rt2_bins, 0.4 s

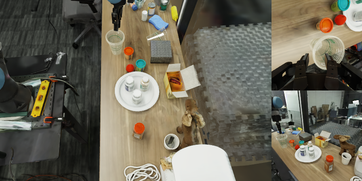R 512 304 143, -10 -36 -93, -24 -90 37, 36. Camera 535 -404 827, 6 44 -89, 100 -7 3

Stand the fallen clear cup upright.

0 128 128 163 128 128 128 28
